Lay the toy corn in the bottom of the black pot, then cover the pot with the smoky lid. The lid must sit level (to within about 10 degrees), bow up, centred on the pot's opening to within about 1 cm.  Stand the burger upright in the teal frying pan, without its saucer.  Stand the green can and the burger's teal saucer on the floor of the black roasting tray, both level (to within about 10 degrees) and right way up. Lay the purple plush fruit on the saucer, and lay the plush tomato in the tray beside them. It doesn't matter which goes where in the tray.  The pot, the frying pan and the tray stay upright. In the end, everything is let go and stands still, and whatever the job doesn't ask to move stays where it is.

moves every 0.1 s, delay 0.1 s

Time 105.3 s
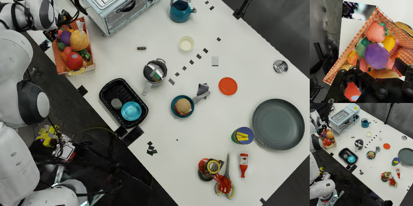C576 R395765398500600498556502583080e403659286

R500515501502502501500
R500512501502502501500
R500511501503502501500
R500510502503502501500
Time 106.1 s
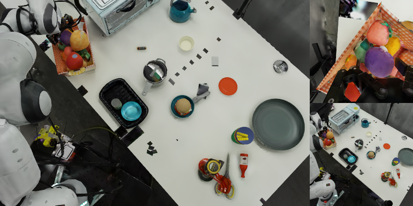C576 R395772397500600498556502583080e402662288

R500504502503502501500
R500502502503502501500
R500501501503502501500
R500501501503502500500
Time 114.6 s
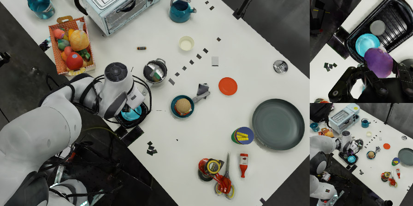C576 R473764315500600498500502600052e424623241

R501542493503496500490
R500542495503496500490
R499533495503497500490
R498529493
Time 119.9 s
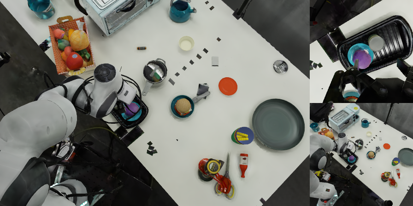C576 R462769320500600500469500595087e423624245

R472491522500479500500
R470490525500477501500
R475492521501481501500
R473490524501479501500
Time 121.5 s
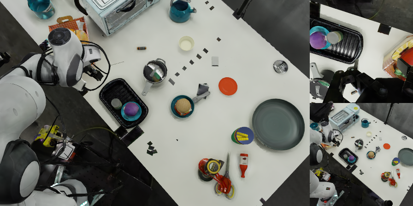C576 R429756345500600500411500546087e416624248

R470498531499477501500
R474499527500480501500
R471499530500478501500
R471499529500478501500
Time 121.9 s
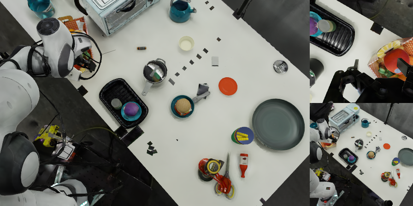C576 R422753352500600500404500528087e415625251

R473499527499480501500
R475500526499482501500
R478501524500483501500
R480502522500485501500
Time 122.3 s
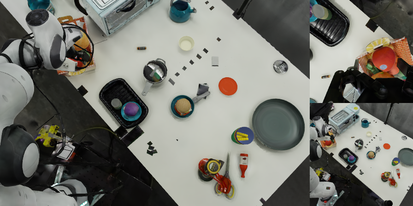C576 R415750358501600500401501511087e414627253

R482503520500487501500
R485504517500489501500
R486504515500490502500
R488504514499491502500
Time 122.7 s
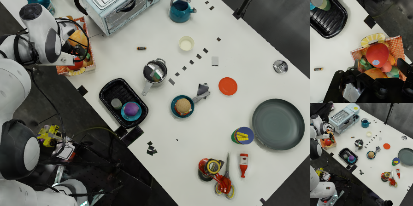C576 R411749362501600500400501501087e413628256

R488504513499491502500
R487504513500491502500
R487504513500492502500
R489505511500493501500
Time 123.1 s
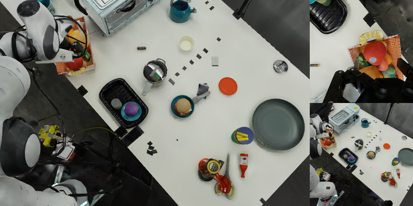C576 R408748364501600500400501495087e413629257

R491506509500495501500
R493506508500496501500
R493507507500496502500
R494506506500496502500
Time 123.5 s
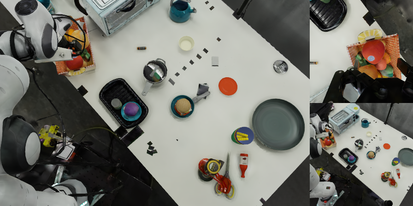C576 R408748364501600500400501493087e413629258

R494506506500496502500
R495506506500498502500
R496504505
R498502503
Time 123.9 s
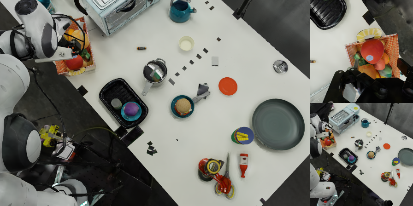C576 R407749365501600500400501490087e413630259

hold
hold
hold
hold
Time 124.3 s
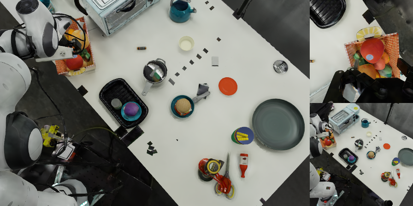C576 R407750366500600500401500490087e413630260

hold
hold
hold
hold
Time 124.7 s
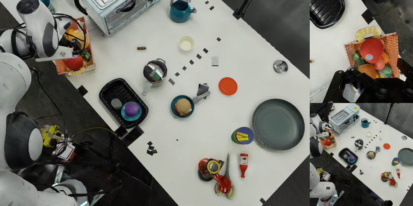C576 R406750366499600500400499490087e413631261

hold
R501513499500503500500
R502527500500507500500
R503540500500510499500
R503547500500510499500
R503546501500509499500
R503539501501507498500
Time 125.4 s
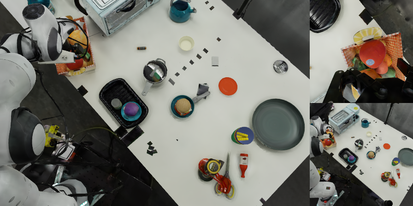C576 R406759366498600499400498497087e413633263

R503531501501505498500
R502524501501503498500
R502519500501502497500
R503515500501502497500
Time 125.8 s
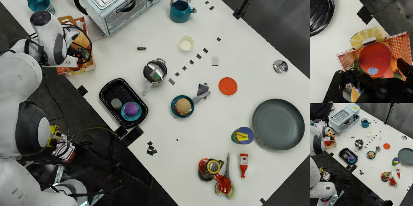C576 R406767366497600499400497501087e414636268

R503514500500501497500
R503514500500501497500
R503515500501501497500
R503516501501501497500
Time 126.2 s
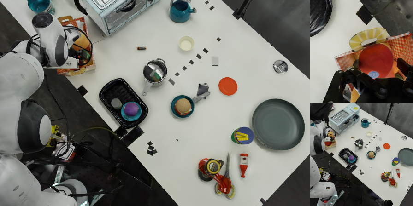C576 R406770366497600499400497501087e414638269

R503513500501501497500
R504510500500501497500
R504507500500501497500
R504505500501501497500
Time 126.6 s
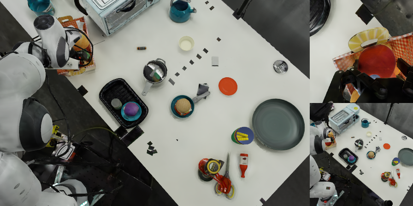C576 R406772366497600499400497501087e414638270

R503505501501501497500
R503505500501501497500
R503505500500501497500
R501504499
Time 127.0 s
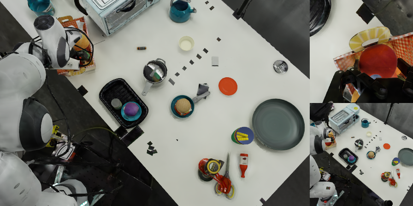C576 R407773366498600500400498502087e414639270

R500502499
R500501500
hold
hold
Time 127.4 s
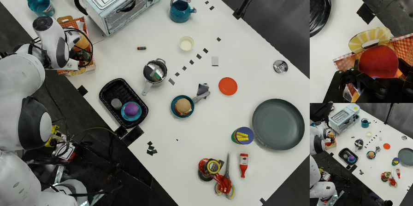C576 R407774366499600500400499502087e413639271

hold
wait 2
R500499500500499500460
R500499500500499500460
R500499500500499500460
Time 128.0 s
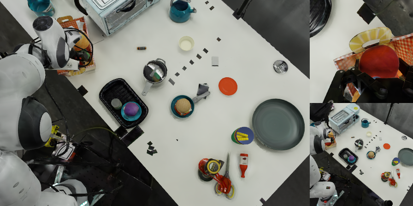C576 R407774366500600500400500502075e414639271

R500499500500500500460
R500499500500500500460
R500499500500500500460
R500499500500500500460
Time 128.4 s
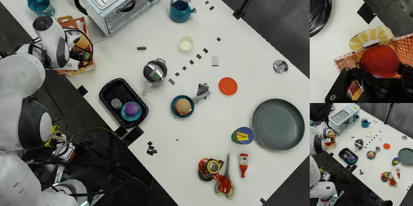C576 R407774366500600500400500502068e413639271

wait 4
R500483499
R500467499
R512451491
R524441481
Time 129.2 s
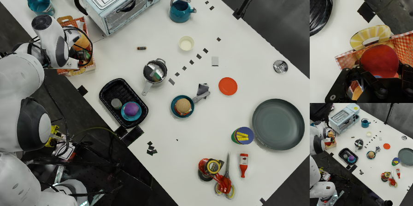C576 R407770367500600501400500502068e414637269

R535455472
R541473464
R541491460498500502490
R528500467497500502490
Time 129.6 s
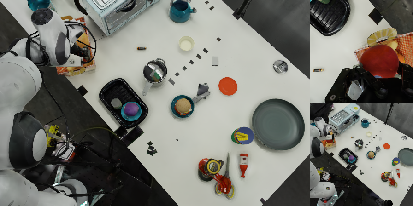C576 R418758363502600502400502503068e415631261

R526505470498500503490
R527506473500500503490
R532508472501500503490
R526505476501500503490
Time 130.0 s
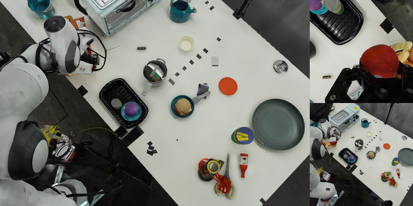C576 R428759355502600499400502503068e418629257

R528505478501500503490
R530505479501500503490
R535507479501500503490
R528505483
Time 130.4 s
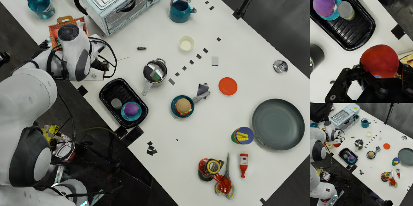C576 R439762348502600499400502503068e420628255

R528510484
R528515486
R529518486
R527528487
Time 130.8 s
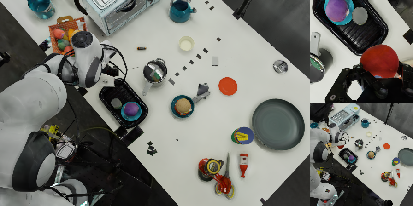C576 R448765344502600499400502503068e423628255

R524537488
R516535492
R509537494
R505534496
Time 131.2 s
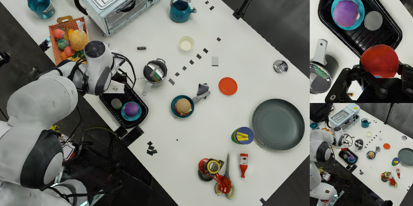C576 R455773340502600499400502503068e426630257

R502530497
R501527496
R501523495
R501519495
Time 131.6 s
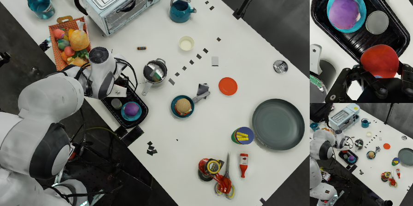C576 R456781339501600499400501503068e428634261

R501516495
R501512496
R501511496
R501511496
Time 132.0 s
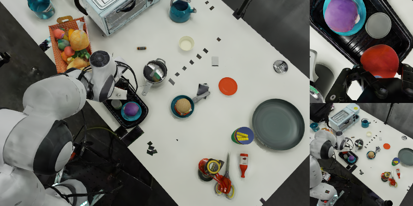C576 R455785337501600499400501503068e429635263

R501512496
R501512496
R501510497
R501507498
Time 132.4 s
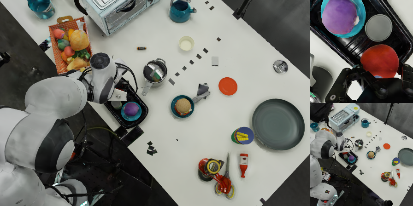C576 R455787337501600499400501503068e429636264

R502505499
R502504499
R502504499
R502504499
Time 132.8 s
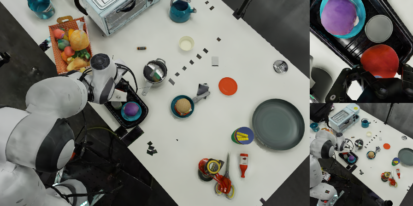C576 R455788336501600499400501503068e430636264

R501504499
R500503500
hold
hold
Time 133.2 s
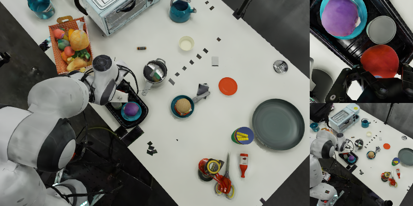C576 R456789336500600500400500503068e430637265

R498499501
R498499501
hold
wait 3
R500499500500501500520
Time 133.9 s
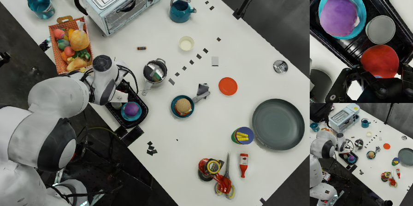C576 R455789336500600500400500503068e430637265

R500499500500501500520
R500499500500501500520
R500499500500501500513
R501499500500501500505
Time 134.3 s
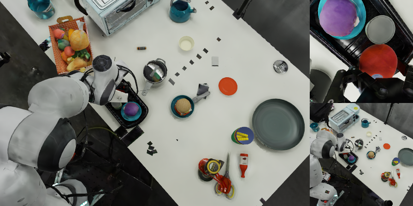C576 R455789336500600500400500503085e430637265

hold
hold
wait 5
R500484500
R500469500
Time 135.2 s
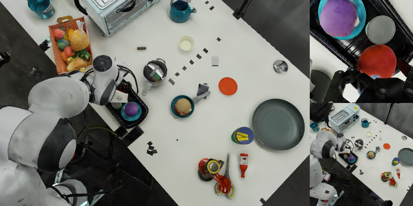C576 R456789336500600500400500504087e430636264

R499450499
R498436496
R497431493
R496432490
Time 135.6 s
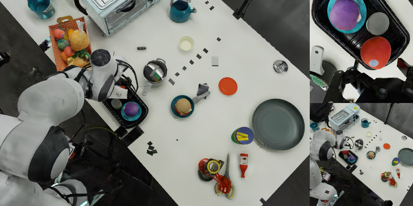C576 R457777339500600502400500504087e428632258

R496442488
R495452487
R495471487
R496486488
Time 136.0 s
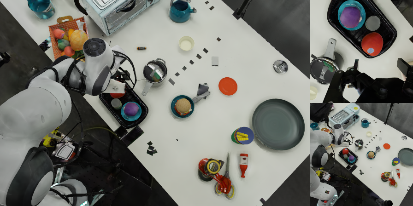C576 R457758339501600502400501505087e423625247

R496497489
R497503491
R497503492
R497503493
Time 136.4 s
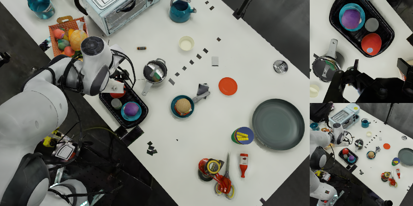C576 R456756338501600502400500505087e422624245

R498502494
R499501496
hold
hold
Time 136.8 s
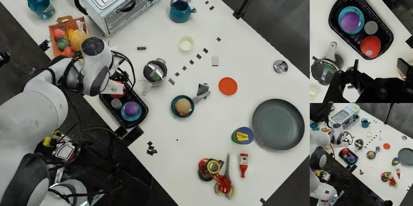C576 R456757336500600500400500505087e422624245

hold
hold
hold
hold
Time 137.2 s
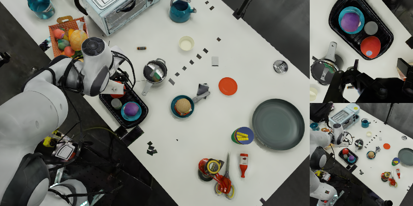C576 R456757336500600500400500504087e422624245

hold
hold
hold
hold
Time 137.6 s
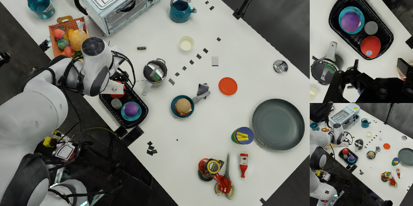C576 R456756336500600500400500504087e422624245

hold
hold
hold
hold
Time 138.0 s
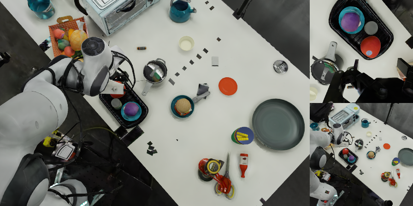C576 R456756336500600500400500504087e422623245

hold
hold
hold
hold
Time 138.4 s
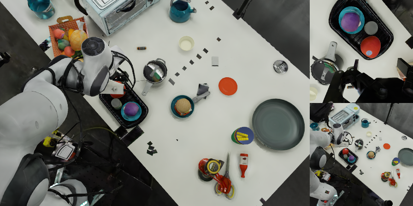C576 R456756336500600500400500504087e422623245

done
